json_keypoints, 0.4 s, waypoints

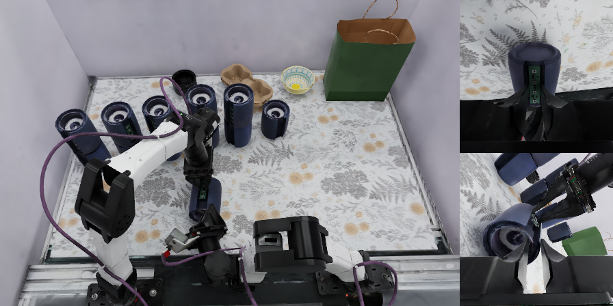R 192 73 90, 96 29 3, 13 -50 85, 18. L 268 84 99, 5 -10 -99, -8 -99 9, 20. Camera -178 11 952, 54 -1 -84, -6 -100 -3
{"right": {"points": [77.2, 38.2, 86.5, 189.7, 82.1, 73.6, 194.5, 63.0, 106.0]}, "left": {"points": [262.5, 95.6, 218.7, 266.4, 64.0, 101.3, 269.8, 103.7, 97.5]}}

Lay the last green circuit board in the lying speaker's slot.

{"right": {"points": [77.2, 38.3, 86.4, 190.8, 77.6, 81.3, 193.4, 67.5, 98.3]}, "left": {"points": [257.3, 99.8, 237.1, 266.9, 63.2, 121.3, 270.6, 104.4, 116.1]}}
